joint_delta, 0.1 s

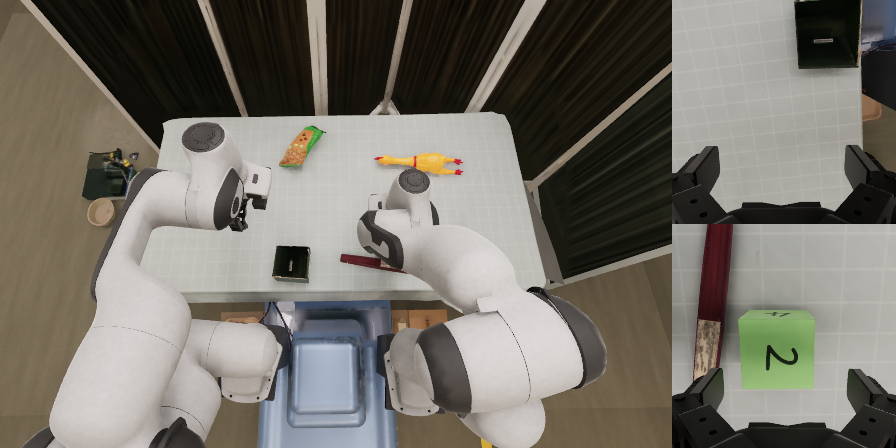R joints -15 -9 30 -158 8 150 -131, 380 -156 130, 1 -1 -100, 100 8 1, 85. L joints -1 -40 0 -153 1 113 45, 335 246 320, 0 2 -100, -100 3 0, 85. Camera 27 1 1123, 33 2 -94, 7 -100 1

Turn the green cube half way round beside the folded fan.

R504485497491524491476499
